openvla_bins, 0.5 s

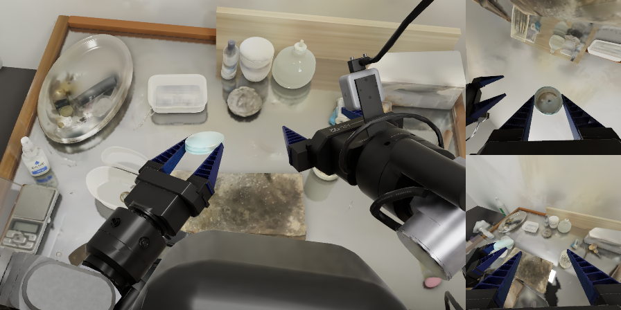R 119 -49 750, -40 -42 81, 91 -30 29, 96. L -43 -14 807, 55 -69 47, -78 -22 58, 58. Camera 851, 3 -54 -84

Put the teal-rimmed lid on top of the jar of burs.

109 122 125 113 120 112 232 171 118 113 164 155 165 125
